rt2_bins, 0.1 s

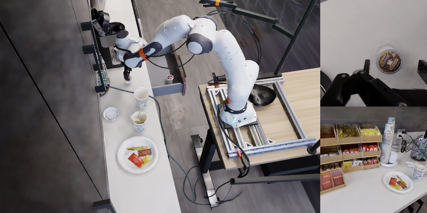R 571 -356 85, -1 -1 -100, 27 96 -1, 75. Camera 563 839 1484, -9 -55 -83, -99 16 0

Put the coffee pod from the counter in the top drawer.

0 128 128 128 128 128 128 38
